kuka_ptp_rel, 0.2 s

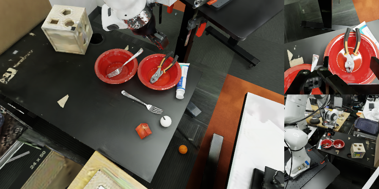R joints 11 34 0 -118 3 126 3, 444 98 194, -45 -4 -89, -8 100 0, 72. Camera 766 409 653, -30 -35 -89, -76 66 0

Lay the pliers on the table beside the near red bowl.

PTP_REL {A1 0.69, A2 6.54, A3 0.44, A4 7.09, A5 0.36, A6 -2.96, A7 1.24}
